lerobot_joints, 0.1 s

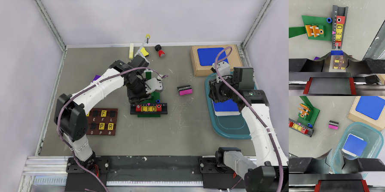R joints 0 59 57 -45 -18 -19, 272 -265 200, 64 31 -71, 43 -90 0, 30. L joints -38 101 90 -64 13 45, 277 73 147, 4 -33 -94, -99 -10 -1, 43. Camera -167 8 959, 49 4 -87, 1 -100 -4
{"right_j1.pos": -0.4, "right_j2.pos": 58.6, "right_j3.pos": 56.7, "right_j4.pos": -45.1, "right_j5.pos": -17.8, "right_j6.pos": -18.9, "right_grip.pos": 32, "left_j1.pos": -38.1, "left_j2.pos": 101.3, "left_j3.pos": 90.0, "left_j4.pos": -64.4, "left_j5.pos": 12.9, "left_j6.pos": 44.8, "left_grip.pos": 47}

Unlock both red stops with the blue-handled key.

{"right_j1.pos": -0.4, "right_j2.pos": 58.6, "right_j3.pos": 56.7, "right_j4.pos": -45.1, "right_j5.pos": -17.8, "right_j6.pos": -18.9, "right_grip.pos": 33, "left_j1.pos": -38.2, "left_j2.pos": 99.7, "left_j3.pos": 87.0, "left_j4.pos": -60.3, "left_j5.pos": 10.3, "left_j6.pos": 29.9, "left_grip.pos": 36}
